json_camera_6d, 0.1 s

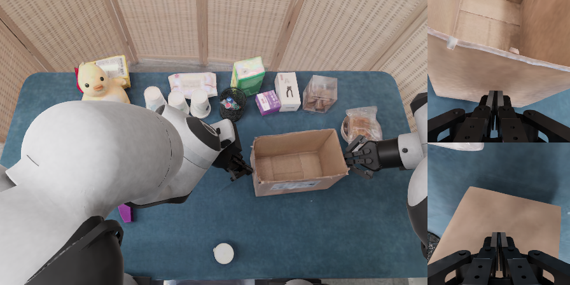R 369 52 779, -69 18 70, 8 98 -17, 1. L 97 80 781, 69 41 60, 12 75 -65, 1. Camera 848, 1 -36 -93
{"right": {"position": [0.369, 0.052, 0.779], "rotation": [0.717, 0.062, 0.694, 0.082, 0.982, -0.171], "gripper": 0.001}, "left": {"position": [0.097, 0.080, 0.781], "rotation": [0.716, -0.518, -0.468, 0.116, 0.749, -0.652], "gripper": 0.001}}

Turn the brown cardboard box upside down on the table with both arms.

{"right": {"position": [0.348, 0.038, 0.746], "rotation": [0.672, 0.278, 0.686, 0.089, 0.890, -0.447], "gripper": 0.000}, "left": {"position": [0.096, 0.054, 0.741], "rotation": [0.642, -0.672, -0.369, 0.083, 0.540, -0.838], "gripper": 0.000}}
